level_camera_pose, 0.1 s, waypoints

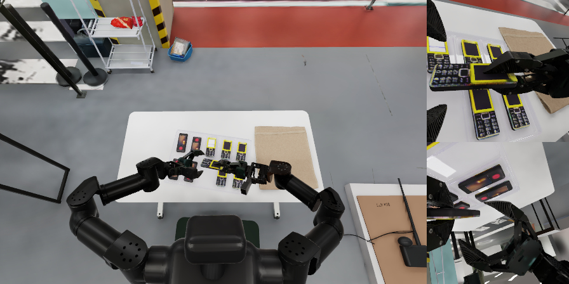R -1 1108 373, -92 27 29, -14 -91 39, 13. L -64 1115 390, 67 66 36, -11 56 -82, 87. Camera 1243, -1 91 42, 100 2 0
R500777343408527529486409539013 L484779347567566536489556418087

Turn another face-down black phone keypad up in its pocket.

R500776343408526529466409476000 L484779347567566535489555417088
